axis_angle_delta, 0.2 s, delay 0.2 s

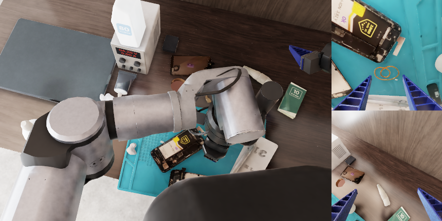R 435 -314 243, 77 24 -60, 26 -96 -5, 103. L 286 -120 25, 0 0 -100, 84 -55 0, 55. Camera 131 32 777, 33 -4 -94, -11 -99 0

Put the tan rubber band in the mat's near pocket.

left position: -0.1 0.0 -0.9; rotation: -0.27 0.14 -0.95 0.2; gripper: 5.6
